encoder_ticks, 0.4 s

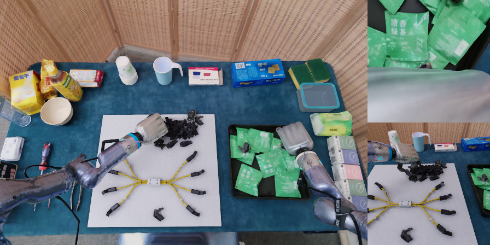R joints 35 -69 11 -83 -51 39 -48, 449 -396 66, 0 0 -100, 95 32 0, 39, tips -25 87 122, -39 123 139, -48 81 99, -53 75 77, -67 75 62. L joints -65 -92 -10 -68 66 31 49, 496 94 46, 22 14 -97, 52 -86 -1, 35, tips -1 88 123, 16 120 147, 21 86 90, 34 80 75, 51 84 68. Camera 222 -29 840, 37 1 -93, 1 -100 0
2446,1264,2168,1109,1465,2494,1505,39,-25,87,122,-39,123,139,-48,81,99,-53,75,77,-67,75,62,1307,1003,1936,1270,2801,2397,2608,35,-1,88,123,16,120,147,21,86,90,34,80,75,51,84,68

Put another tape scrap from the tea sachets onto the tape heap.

2446,1264,2168,1109,1465,2494,1505,29,-25,87,123,-39,123,139,-48,81,99,-53,75,77,-67,75,62,1310,1044,1933,1214,2766,2403,2638,43,-1,88,123,16,120,147,21,86,90,34,80,75,51,84,68
